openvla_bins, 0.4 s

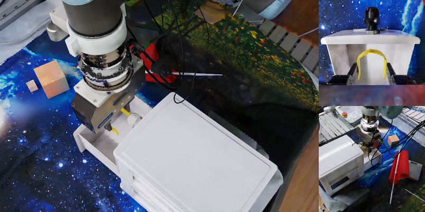R -89 24 723, 2 53 85, 64 -65 40, 50. Camera 754, 4 -49 -87

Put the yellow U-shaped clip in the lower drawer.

128 138 144 128 128 128 91
